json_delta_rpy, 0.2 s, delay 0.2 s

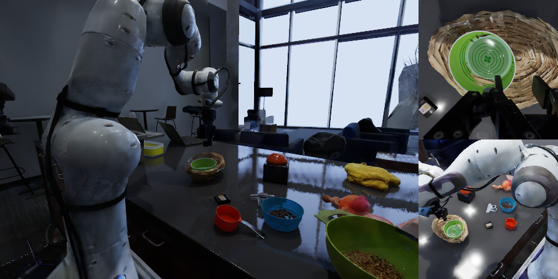R 570 196 150, -16 -5 -99, 94 29 -16, 42. Camera -133 -422 370, 74 64 -21, 65 -76 -2

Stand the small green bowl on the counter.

{"arm": {"position": {"x": 0.2, "y": 0.0, "z": -2.5}}}
